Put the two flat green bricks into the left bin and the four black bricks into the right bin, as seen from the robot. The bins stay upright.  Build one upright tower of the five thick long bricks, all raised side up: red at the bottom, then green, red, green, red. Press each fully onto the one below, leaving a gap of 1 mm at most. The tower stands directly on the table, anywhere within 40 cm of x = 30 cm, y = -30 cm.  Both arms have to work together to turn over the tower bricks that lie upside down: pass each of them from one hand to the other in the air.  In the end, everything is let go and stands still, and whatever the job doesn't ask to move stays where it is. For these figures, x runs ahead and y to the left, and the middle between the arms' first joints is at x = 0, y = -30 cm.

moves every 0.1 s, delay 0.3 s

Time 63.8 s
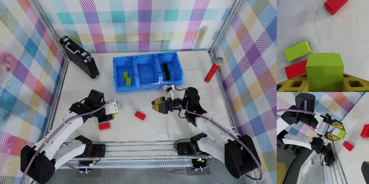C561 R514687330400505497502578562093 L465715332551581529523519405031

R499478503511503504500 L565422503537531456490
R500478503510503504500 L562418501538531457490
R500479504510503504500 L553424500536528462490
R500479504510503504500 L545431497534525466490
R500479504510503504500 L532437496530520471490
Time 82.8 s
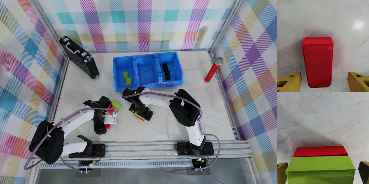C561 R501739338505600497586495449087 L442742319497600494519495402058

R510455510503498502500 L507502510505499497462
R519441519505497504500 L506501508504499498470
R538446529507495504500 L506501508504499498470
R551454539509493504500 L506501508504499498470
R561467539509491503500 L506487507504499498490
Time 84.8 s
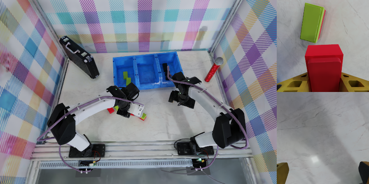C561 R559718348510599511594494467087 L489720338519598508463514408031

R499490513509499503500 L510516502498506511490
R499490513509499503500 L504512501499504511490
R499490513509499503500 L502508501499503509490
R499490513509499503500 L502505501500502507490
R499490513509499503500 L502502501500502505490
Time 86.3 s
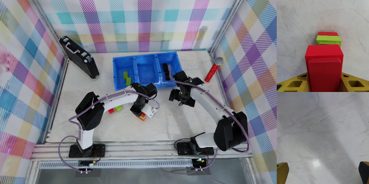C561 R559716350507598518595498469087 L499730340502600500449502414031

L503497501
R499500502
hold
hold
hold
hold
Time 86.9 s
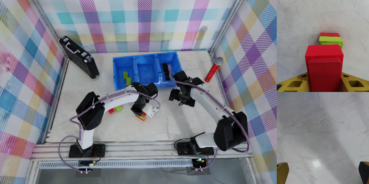C561 R559716350507598518595499469087 L500730341502600501448502414031

hold
L499501499500502500490
L498502498500504501490
L497504497500505501490
L496505497499505501490
L496506497499504501490
L496507498499503502490
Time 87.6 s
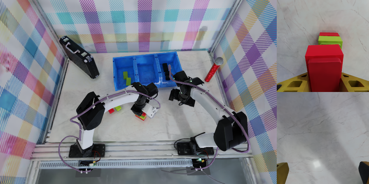C561 R559716350507598518595499469087 L500730341502600501447502415031

L495507498
L495506498
L496505498
L496505498
L496505498
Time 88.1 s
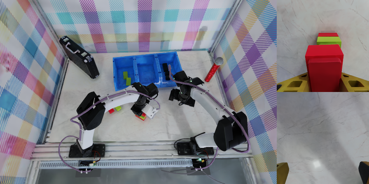C561 R559716350507598518595499469087 L500730341501600501445501417031

L496505498
L496505498
L496505497
L496504497
L497503498
L498502499
L499502499
L499502499
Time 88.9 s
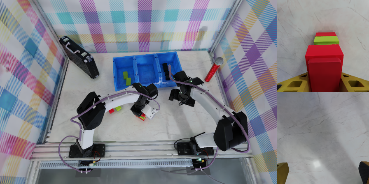C561 R559716350507598518595499469087 L500731340500600500444500417031

L498502499
L499502499
L498502499
L498502499
L499502499
L499502499
L499502499
L499502499
L499502499
L499502500
L499501500
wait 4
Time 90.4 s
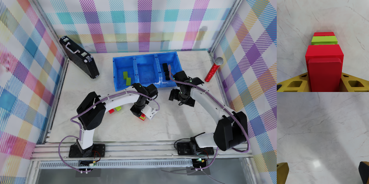C561 R559716350507598518595499469087 L499731339499600499443499418031

L500500502
L500500503500499499490
L499500503
L499500504
L499500504
L500500504
L501500504
L501499504
L501499505
L501499505
L501499505
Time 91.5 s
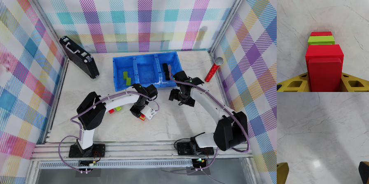C561 R559716350507598518595499469087 L499732339499600499443499418031

L502499504
L502499504
L502499504
L502499504
L502499504
L502499504
L502499504
L502499503
L501499503
L500499502
L500499502
L500499502
L500499502
L500499502
L500499502
L500499502
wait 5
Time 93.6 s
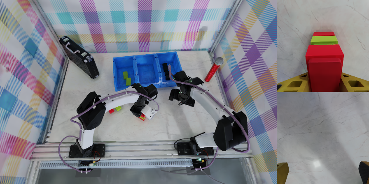C561 R559716350507598518595499469087 L499732340500600500444500417031

L501500500500499500490
L500502500500500501490
L500504500499500501490
L500506500499499502490
L499508499498500503490
L499509499498500503490
L499510499498500503490
L498514498497500504490
L495519496496500506490
L493522494495500507490
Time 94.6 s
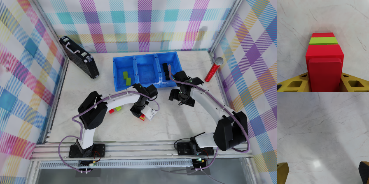C561 R559716350507598518595499469087 L499734340498600499444498417031

L491523493495500507490
L491524492495500507490
L489526491494500508490
L488528490494500509490
L486530489493500510490
L485532488492500510490
L483534487492500511490
L483535486492500511490
L483534487492500511490
L483534487492500511490
L483534487492500511490
L483534487492500511490
L483534487492500511490
L483534487492500511490
L483534487492500511490
L483534487492500511490
L490521492495500507490
L497508497498500502490
L498506498499500501526
L500503500500500500526
L500503499500500500522
L499503499
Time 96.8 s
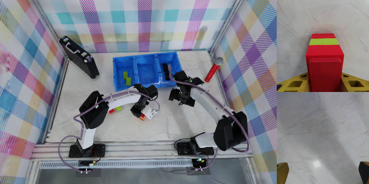C561 R559716350507598518595499469087 L499735340497600498444497417032

L497489498
L497474498
L484460503500487500500
L472449508501475500500
L454457511500461500500
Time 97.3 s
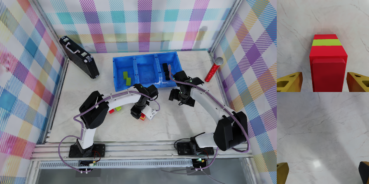C561 R559716350507598518595499469087 L499734340498600499444498417055

L447465513501452500500
L445477512500448500538
L443490508498446501538
L445495507498446501519
L447495508499446500500
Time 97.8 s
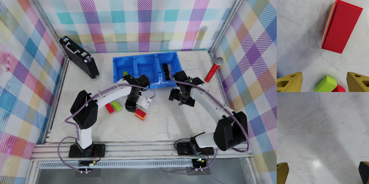C561 R559716350507598518595499469087 L486722349500600501484501401074

L455500508501451499500
L462507509502455499500
L477518506502468498500
L490525505503479498500
L499523503504489497500
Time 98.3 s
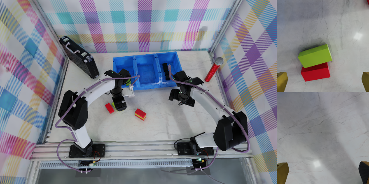C561 R559716350507598518595499469087 L463725353497600496546498411093

L504520503504494497500
L504512504504496498500
L504506504503497498500
L503503502501497499500
L502503499
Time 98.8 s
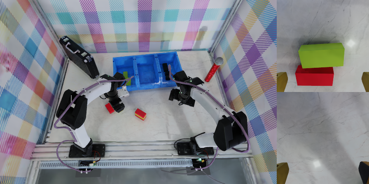C561 R559716350507598518595499469087 L460734354498600498560499420093

L501502498
L501502498
L501502498
L501502498
L501502498
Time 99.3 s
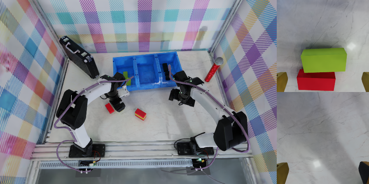C561 R559716350507598518595499469087 L460734355499600500560500420093

L501502498
L501502498
L501502498
L501501498
hold
L500501499
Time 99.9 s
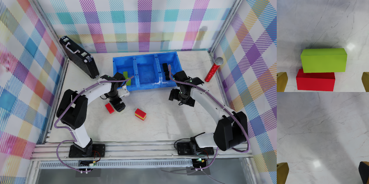C561 R559716350507598518595499469087 L460734355499600499562500422093

L500501498
L500501498
L501501498
L501501498
L500501498
L500501498
L500501498
L501501498
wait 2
R493493496504500509491 L500509500
R485487493509499519491 L501516501500499499500
R474478488516496532495 L501523501
R466472484520493541500 L503524503
R459469484523487546500 L504520505501498499500
R453467487524482548500 L505516507502498498500
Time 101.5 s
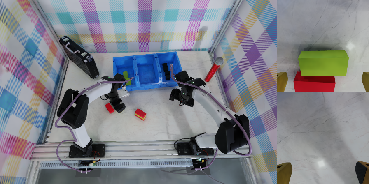C561 R557714350498597522594509468078 L460738354498600498563500422093

R449464487526476547500 L504509505502499498460
R447459487529471546500 L503504503502499498460
R447454485532467544500 L503501502501500499460
R448450483535464542500 L502500502501500499460
R450447481537461537500 L502500501501500499460
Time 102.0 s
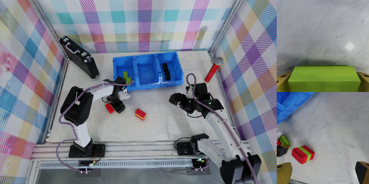C561 R546704341443570542574567490078 L460745355498600498564500423063

R454445480539460534500 L502500502501500499460
R458445478538461529500 L501486497502500498490
R461449475537461525500 L501471493504500497490
R461457476533466518500 L504450488508501493490
R461463477530472514500 L507430483511503488490
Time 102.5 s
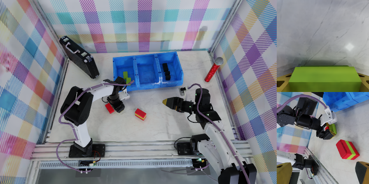C561 R531694338409527532538586533078 L460745355498600498564500423063

R466472480523481510500 L518424477516509478490
R473477485517489508500 L527430471518515471490
R485483492512495506500 L534444468520522466490
R492486497509499504500 L542450475524526463490
R497489500507501503500 L549451483529530461490
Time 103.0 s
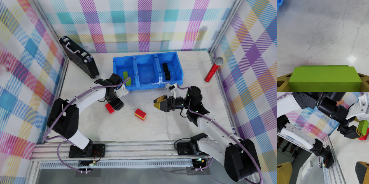C561 R515684331400505500503577564078 L463724350516598515562502422063

R498490500506501503500 L553446488534532459490
R498490500506500503500 L555441490538534459490
R498490499505500503500 L555436490541535460490
R498491499505500503500 L554431489544535461490
R498491499505500502500 L552428487546535461490
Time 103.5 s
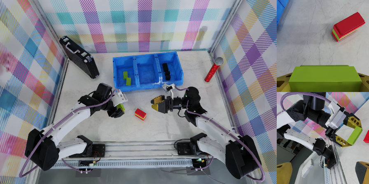C561 R514683331400503498501575567078 L475713340559576528538504408063

R498492499504500502500 L548426485548535462490
R498492499504500502500 L545424483550534463490
R498492499504500502500 L539427483548530467490
R498492499504500502500 L533435483544526471490
R498492499504500502500 L524443484538521476490
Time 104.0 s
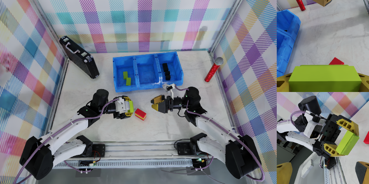C561 R514683331400503498501574567078 L492700336591536522510533406063

R498492499504500502500 L518450485533517479490
R498492499504500502500 L511460487525512484490
R498493500504500502500 L506468489519508488490
R499494500503501502500 L503475491514505491490
R500496500 L502479492511504493490
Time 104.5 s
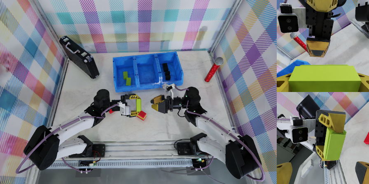C561 R514682330400502498500573568078 L502687333599509507500561421063

R500498501 L501483493510503494490
L501485494509503495490
L501486494508503496490
L501486494508503496490
L501487495507502496490
